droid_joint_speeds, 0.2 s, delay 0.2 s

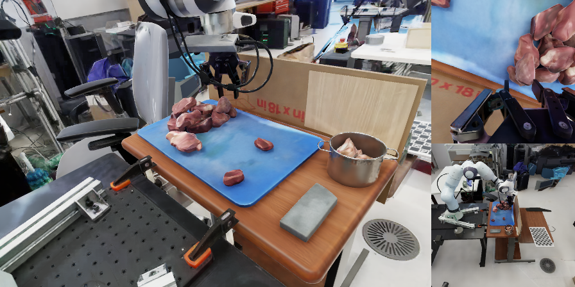R joints 11 35 3 -105 -6 142 -6, 639 158 79, 4 0 -100, -40 92 -2, 43. Camera 169 -349 358, 52 66 -54, 73 -67 -11

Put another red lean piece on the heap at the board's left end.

[-0.21, -0.13, -0.02, -0.22, 0.05, 0.10, -0.11, 0.50]
